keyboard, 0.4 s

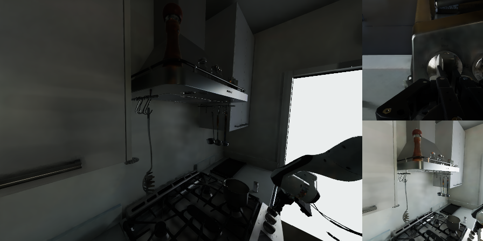R 610 638 686, -26 93 27, -71 1 -70, 13. Camera 677, 0 9 100, 100 -2 0

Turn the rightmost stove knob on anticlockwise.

> d1 r2 s1 z4
